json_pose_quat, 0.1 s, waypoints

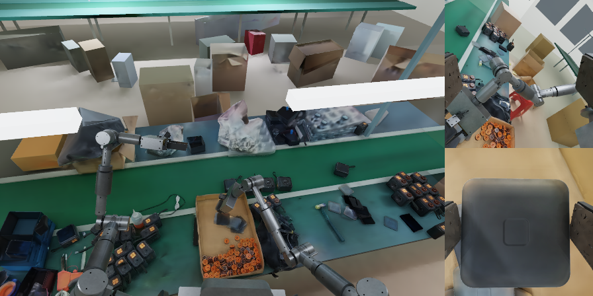R 554 27 97, 15 36 -92, 94 -35 2, 73. L 561 205 558, 0 -99 -15, -77 -10 64, 78. Camera -120 46 1252, 70 -1 -71, 2 -100 3
{"right": {"position": [0.554, 0.027, 0.097], "rotation": [0.106, -0.803, -0.562, -0.169], "gripper": 0.073}, "left": {"position": [0.561, 0.205, 0.558], "rotation": [0.589, 0.689, -0.319, 0.276], "gripper": 0.078}}

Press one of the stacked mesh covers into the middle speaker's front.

{"right": {"position": [0.563, 0.013, 0.109], "rotation": [0.099, -0.815, -0.544, -0.174], "gripper": 0.068}, "left": {"rotation": [0.586, 0.693, -0.319, 0.274]}}
